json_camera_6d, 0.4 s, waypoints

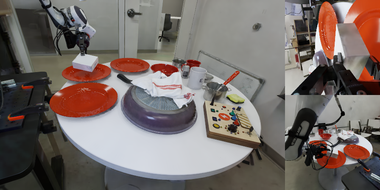R -325 -207 827, 22 82 -52, -15 56 82, 42. Camera 365, 7 -85 -52
{"arm": {"position": [-0.325, -0.207, 0.827], "rotation": [-0.963, 0.101, -0.250, -0.153, 0.559, 0.815], "gripper": 0.042}}

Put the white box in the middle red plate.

{"arm": {"position": [-0.324, -0.185, 0.848], "rotation": [-0.954, 0.099, -0.282, -0.186, 0.540, 0.821], "gripper": 0.008}}
